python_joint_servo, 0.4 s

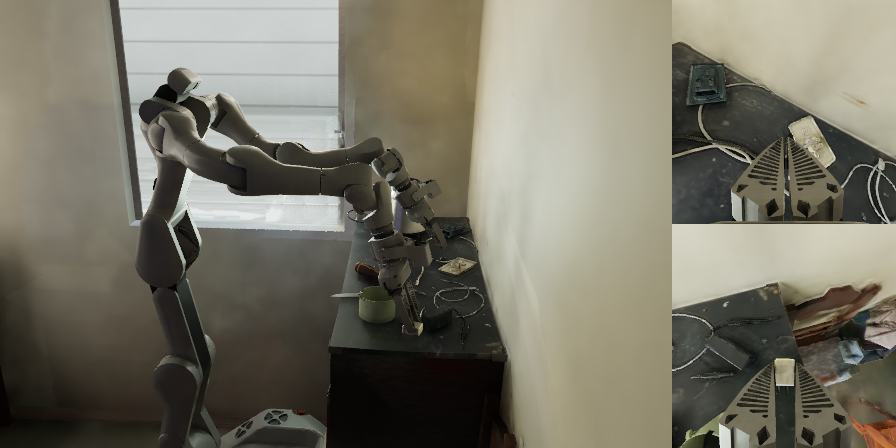R joints 7 -48 -78 -54 123 -59 -45, 675 -409 58, 33 -10 -94, -29 -96 0, 34. L joints 19 -14 -8 -52 -39 52 55, 781 128 60, 55 8 -83, 42 -88 20, 4. Camera 614 -1771 814, -9 94 -34, 100 10 0
right.servo_j([0.127, -0.832, -1.366, -0.935, 2.149, -1.021, -0.780])
right.gripper.move(0.034)
left.servo_j([0.326, -0.240, -0.138, -0.903, -0.682, 0.913, 0.958])
left.gripper.move(0.004)

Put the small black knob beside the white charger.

right.gripper.move(0.021)
left.servo_j([0.312, -0.253, -0.149, -0.856, -0.679, 0.860, 0.967])
left.gripper.move(0.031)
